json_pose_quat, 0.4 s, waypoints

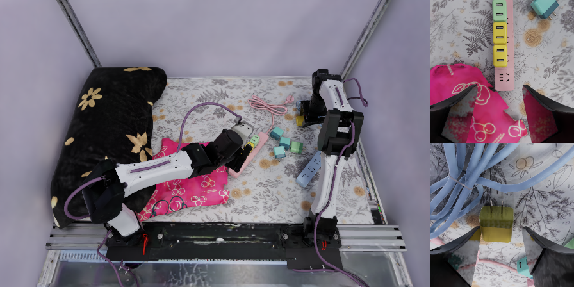R 484 -358 32, 7 -15 -99, -100 -1 -7, 57. L 251 -46 147, 60 -47 -64, -63 -78 -2, 61. Camera -181 3 952, 51 2 -86, 1 -100 -2
{"right": {"position": [0.484, -0.358, 0.032], "rotation": [0.028, 0.707, -0.703, 0.079], "gripper": 0.057}, "left": {"position": [0.251, -0.046, 0.147], "rotation": [0.134, 0.853, -0.305, 0.402], "gripper": 0.061}}

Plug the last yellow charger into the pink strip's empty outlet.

{"right": {"position": [0.490, -0.362, 0.018], "rotation": [0.029, 0.697, -0.711, 0.088]}, "left": {"position": [0.251, -0.046, 0.148], "rotation": [0.136, 0.854, -0.303, 0.400], "gripper": 0.062}}
